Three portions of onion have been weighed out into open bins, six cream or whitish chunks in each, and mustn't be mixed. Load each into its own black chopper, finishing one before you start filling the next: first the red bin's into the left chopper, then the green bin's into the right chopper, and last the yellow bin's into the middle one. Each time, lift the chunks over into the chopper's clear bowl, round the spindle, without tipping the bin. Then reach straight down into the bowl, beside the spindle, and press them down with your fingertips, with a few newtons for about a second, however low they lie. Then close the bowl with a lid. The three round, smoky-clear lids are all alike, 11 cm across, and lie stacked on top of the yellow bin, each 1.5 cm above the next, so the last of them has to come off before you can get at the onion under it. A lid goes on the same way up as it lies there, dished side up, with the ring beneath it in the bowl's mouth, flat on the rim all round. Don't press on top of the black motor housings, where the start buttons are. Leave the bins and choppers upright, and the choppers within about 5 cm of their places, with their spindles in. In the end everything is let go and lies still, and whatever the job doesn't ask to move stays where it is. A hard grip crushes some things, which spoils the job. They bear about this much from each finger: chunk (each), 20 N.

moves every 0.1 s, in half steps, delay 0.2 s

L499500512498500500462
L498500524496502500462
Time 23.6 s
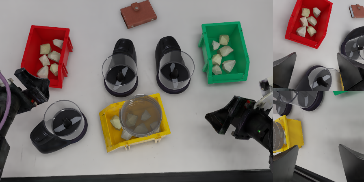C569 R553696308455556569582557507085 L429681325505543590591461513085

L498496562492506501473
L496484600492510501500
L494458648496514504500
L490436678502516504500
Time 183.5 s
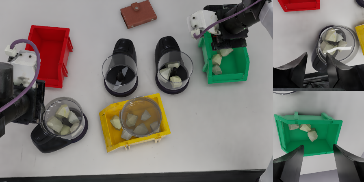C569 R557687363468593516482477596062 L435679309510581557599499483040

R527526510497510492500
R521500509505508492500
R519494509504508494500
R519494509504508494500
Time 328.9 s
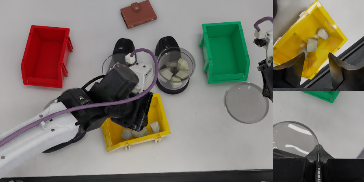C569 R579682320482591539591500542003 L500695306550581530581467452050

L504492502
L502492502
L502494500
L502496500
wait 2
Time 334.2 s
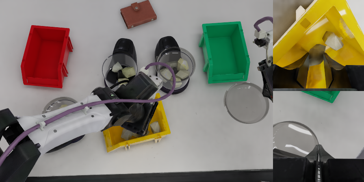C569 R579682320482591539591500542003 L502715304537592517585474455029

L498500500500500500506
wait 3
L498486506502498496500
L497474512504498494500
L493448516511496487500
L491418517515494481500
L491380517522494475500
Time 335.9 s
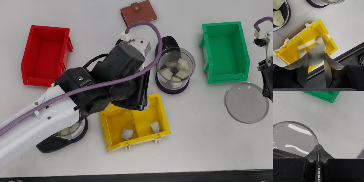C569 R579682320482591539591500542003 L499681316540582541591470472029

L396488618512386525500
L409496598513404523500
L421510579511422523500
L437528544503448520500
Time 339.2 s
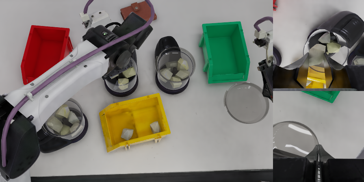C569 R579682320482591539591500542003 L479692341477585548588497548029

L496514500
L498510500498502500514
L498510500498502500508
L498508500498502500506
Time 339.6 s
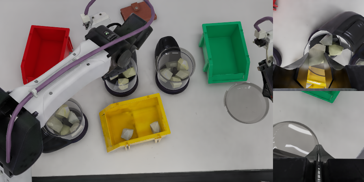C569 R579682320482591539591500542003 L478694341475585546587499548030

L498510500
L498508500
L498508498
L500508496
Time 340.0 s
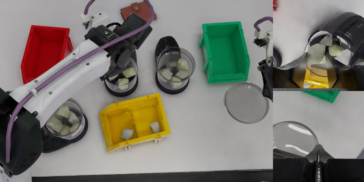C569 R579682320482591539591500542003 L478694342475585546587499548038

L500506496
L500504496
L500504496
L500502496
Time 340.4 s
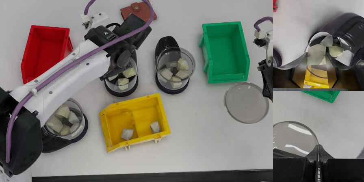C569 R579682320482591539591500542003 L478695342475585546588499548038

L500502496
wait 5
L506480496504500496500
L512460497509502493500
L511424485513518487500
L510388473515536481500
L513384451514568477513
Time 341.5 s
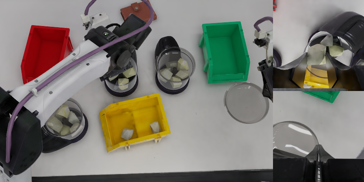C569 R579682320482591539591500542003 L478695341476586546588499547038

L516396437514592477513
L522432433515610481510
L530460438517620485500
L536472444527624488500
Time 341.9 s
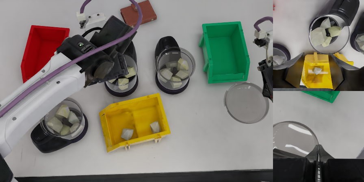C569 R579682320482591539591500542003 L478684332499586551597489521050

L540468446537626484500
L539458448549624481500
L541446451560622478500
L541444455570618476500
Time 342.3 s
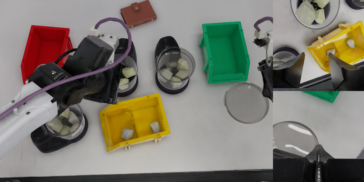C569 R579682320482591539591500542003 L479686319530585544593485467051

L543448453576616475500
L541468455576610477500
L541482455572606479500
L548512469547586485500
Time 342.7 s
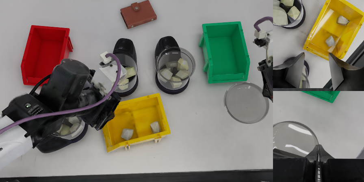C569 R579682320482591539591500542003 L480685308559572537561491421051

L553532479524568494500
L552528495510544497500
L544524499504530498500
L534500500506520494500
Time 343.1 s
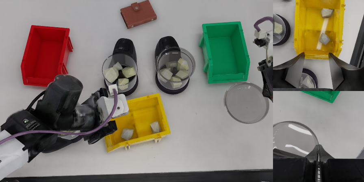C569 R579682320482591539591500542003 L483692302572566521527501404051

L532480502511514489500
L528472504511512489500
L528472506511510489500
L526474504509510489500
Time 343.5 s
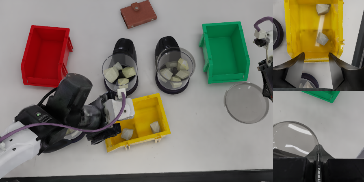C569 R579682320482591539591500542003 L485697301571569515521500402051

L526474504509510489500
L524474504509508491500
L516478505507504492500
L510482507504502494500
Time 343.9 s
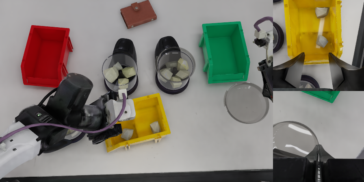C569 R579682320482591539591500542003 L487696301573567514518501402051

L505486508
L503488508
L501488508
L502490506
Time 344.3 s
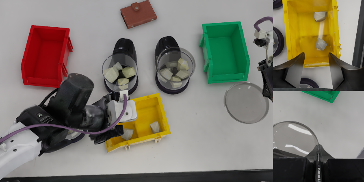C569 R579682320482591539591500542003 L488695301575565513516502401051

L500492504
hold
hold
hold
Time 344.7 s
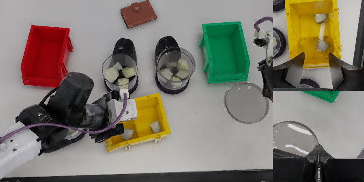C569 R579682320482591539591500542003 L489693302575565514516502401051

L502516498496500506495
L508534497489502509495
L514564493479506517494
L519594489470508524500
L517592487472508522500
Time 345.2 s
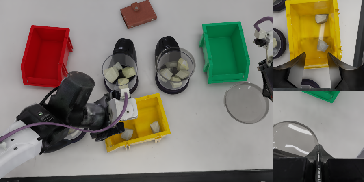C569 R579682320482591539591500542003 L489694302575565513516501401046

L513572485479506519500
L507538490489504509500
L504516496496502506500
L500510496
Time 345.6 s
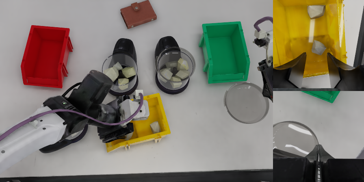C569 R579682320482591539591500542003 L492707301568574501513490401044

L498512494
L496514494496500504500
L496514494496500504500
L496514494496500504500
